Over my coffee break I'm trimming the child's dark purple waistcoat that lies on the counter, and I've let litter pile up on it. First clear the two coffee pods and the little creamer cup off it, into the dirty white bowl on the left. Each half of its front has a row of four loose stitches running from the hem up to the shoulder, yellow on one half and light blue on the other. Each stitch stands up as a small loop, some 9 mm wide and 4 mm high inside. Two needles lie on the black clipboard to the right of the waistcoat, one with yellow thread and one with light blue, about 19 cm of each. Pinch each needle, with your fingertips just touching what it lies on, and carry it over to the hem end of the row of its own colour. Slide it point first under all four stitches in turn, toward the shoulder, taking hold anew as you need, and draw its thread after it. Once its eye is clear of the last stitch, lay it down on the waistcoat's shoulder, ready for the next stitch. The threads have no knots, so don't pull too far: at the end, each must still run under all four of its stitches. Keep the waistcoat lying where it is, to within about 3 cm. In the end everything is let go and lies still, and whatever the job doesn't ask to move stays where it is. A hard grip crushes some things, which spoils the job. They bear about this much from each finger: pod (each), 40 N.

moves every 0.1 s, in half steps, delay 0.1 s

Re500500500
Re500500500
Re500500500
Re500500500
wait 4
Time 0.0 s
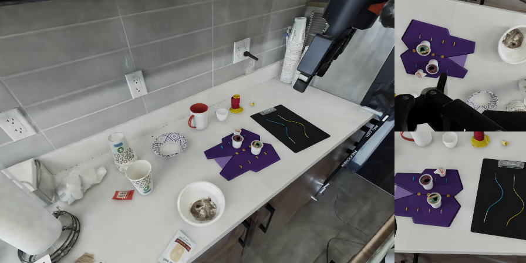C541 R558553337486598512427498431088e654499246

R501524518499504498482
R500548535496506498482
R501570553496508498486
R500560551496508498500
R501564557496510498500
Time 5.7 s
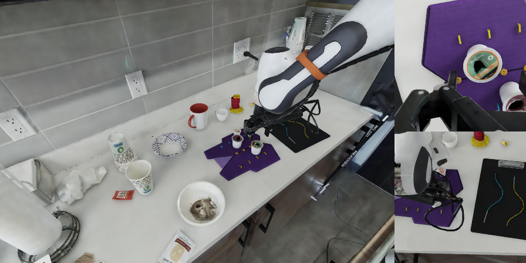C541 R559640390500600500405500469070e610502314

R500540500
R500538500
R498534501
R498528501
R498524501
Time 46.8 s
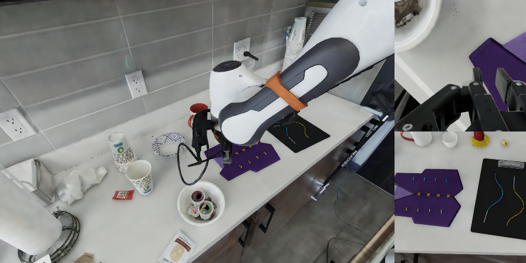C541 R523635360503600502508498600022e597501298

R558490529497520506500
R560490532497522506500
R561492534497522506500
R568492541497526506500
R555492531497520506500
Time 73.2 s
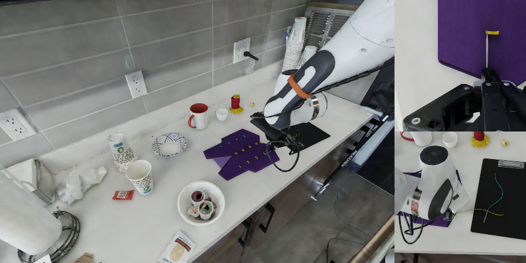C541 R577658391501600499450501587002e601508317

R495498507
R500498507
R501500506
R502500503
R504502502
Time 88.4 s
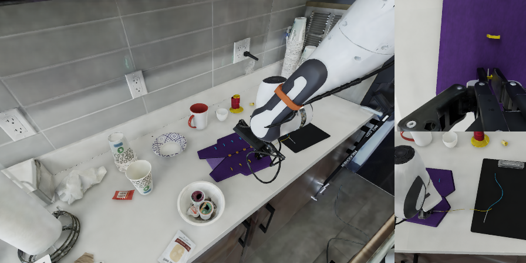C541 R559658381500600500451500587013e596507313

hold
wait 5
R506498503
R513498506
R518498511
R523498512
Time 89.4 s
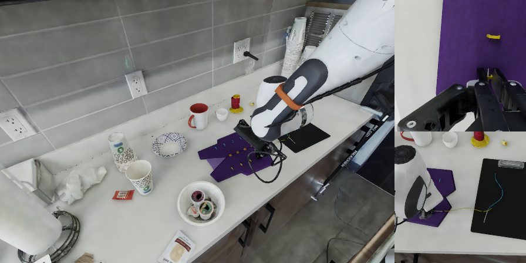C541 R560658382501600500450501587013e597507313

R524498514
R524498514
R517498509
R514498508
R511498507
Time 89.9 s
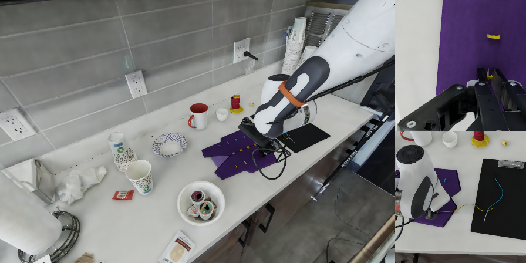C541 R564658385501600500450501587013e598507314

R511498507
R514498508
R515498510
R514498508
R508498507
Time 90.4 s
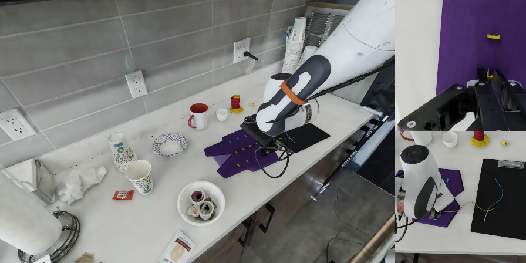C541 R567658386501600500450501587013e599507315

R504498502
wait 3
R497498499501498502490
R497498499501496502490
R497498499501492502490
R497498499501490502490
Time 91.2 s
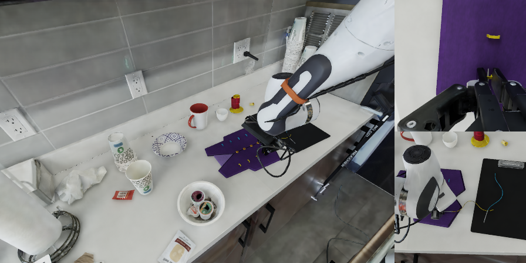C541 R568658387501600500448501586013e599507315

R499498498501492502490
hold
R499500498500498500515
R499500498500500500515
R499500498500500500515
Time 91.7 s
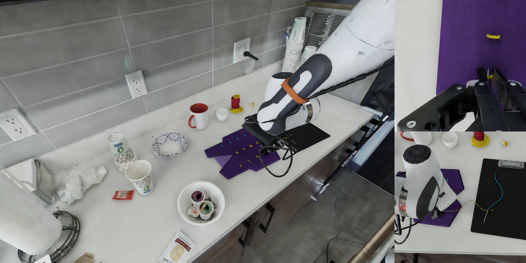C541 R568658387501600500446500584022e599507315

R499500498500500500506
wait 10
R501502502
R501500502
R500498500
R513498506500504500500
R521498513500506500500
R530500515500510500500
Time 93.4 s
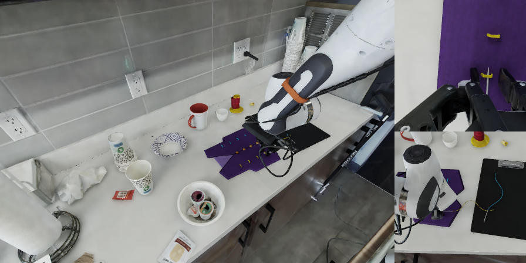C541 R568657387501600500446501584028e600507315

R526500513500508500500
R523500512500508500500
R518500511500506500500
R517500509500506500500
R518500511500508500500
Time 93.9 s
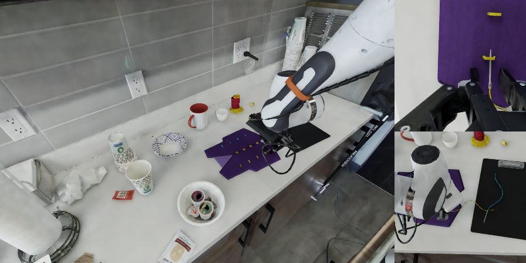C541 R573658390501600500449501586028e601507317

R517502509500506500500
R514504508500506500500
R510506506
R507506505
R505506504
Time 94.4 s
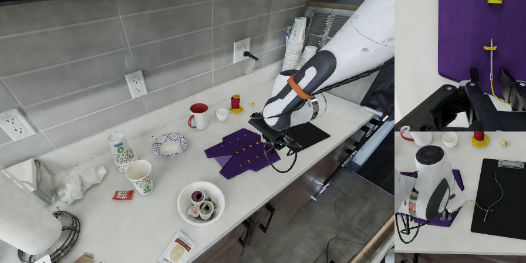C541 R575658390501600500451501587028e602507317

R502504503
R502504503
R502504503
R502504503
R501504502
R499504503
R498506501
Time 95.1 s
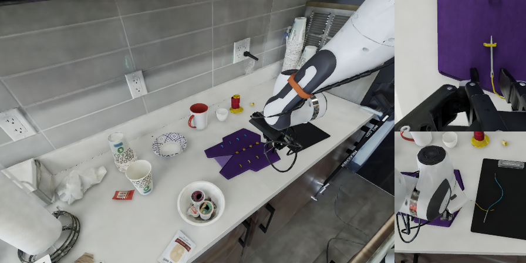C541 R576658391500600500453500588028e602507317

R498506501
R498504501
R499504503
R500502504
R500500504
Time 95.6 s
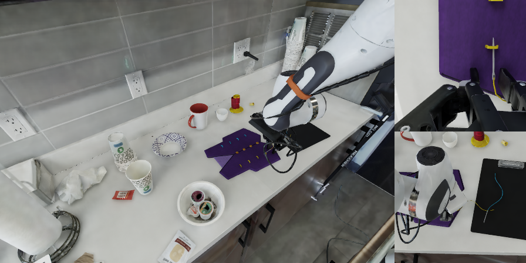C541 R575658390501600499452501588028e601507317

R499500505501500502472
R498500504501500502472
R498498504500500500476
R498496501500500500486
R492496498
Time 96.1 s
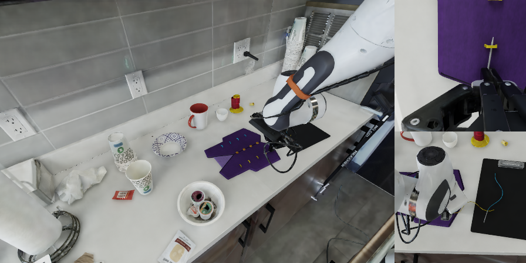C541 R575658391500600500452500588002e601507317

R486496496
R483496494
R479498491
R479498491
R476498491
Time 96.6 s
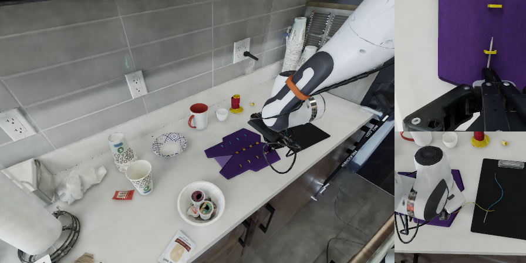C541 R574658390500600500451500587002e601507317

R480498493
R485498495
R489498497500506500499
R493498500500506500499
R493498500500506500499
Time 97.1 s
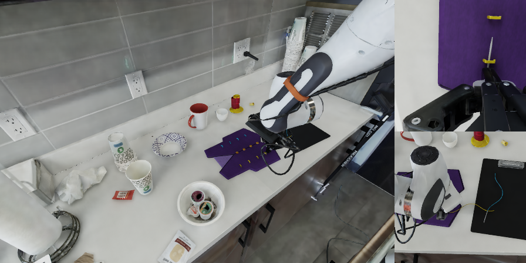C541 R572658389500600500450500587002e600507316

R493498500500506500499
R495498499
R495500499
R496500498
hold
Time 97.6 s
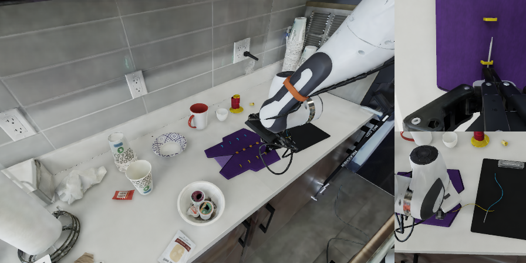C541 R571658389500600500452500588002e600507316

hold
hold
hold
R503500501500500500527
R502500499500500500527
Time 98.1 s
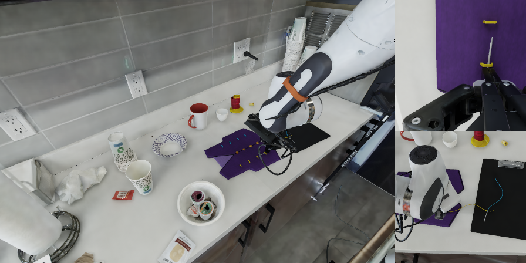C541 R571658389500600500452500588005e600507316

R502498499500500500523
R502496499500500500513
R492496493
R484496488
R477496484
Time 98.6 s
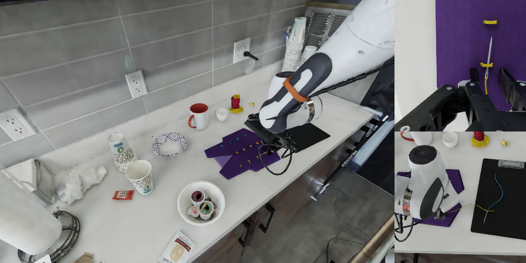C541 R570658388500600500453500588028e600507316

R479496487
R480496486
R481496488
R484496488
R483496487
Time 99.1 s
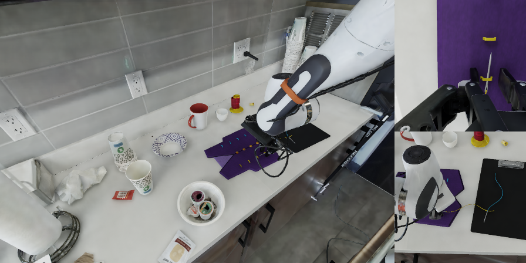C541 R567658386500600500453500588028e599507315

R485500490
R489502493
R494502494
R496500498
hold
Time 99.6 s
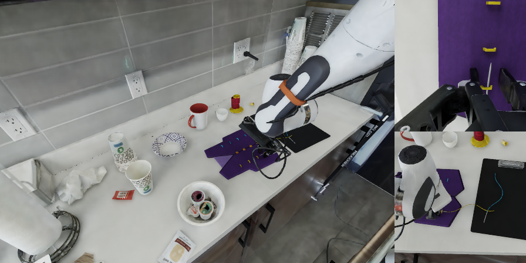C541 R565658385500600500452500588028e598507315

hold
R499500498500500500472
R499500498500500500472
R499498498500500500476
R501496497500500500486
R495496496
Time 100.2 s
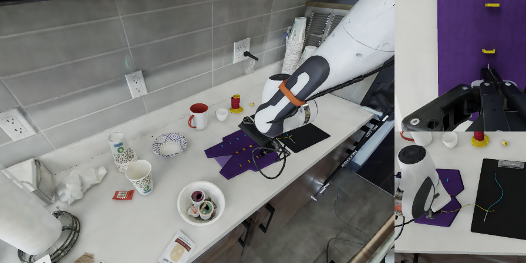C541 R564658385500600500452500588001e598507314

R492498493
R492498493
R490498494
R490498494
R490498494
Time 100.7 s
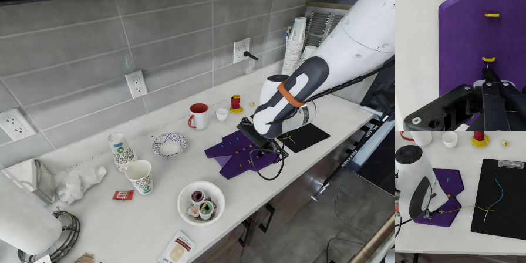C541 R562658384500600500452500588001e597507314

R494498497
hold
hold
R502498503
R502498503
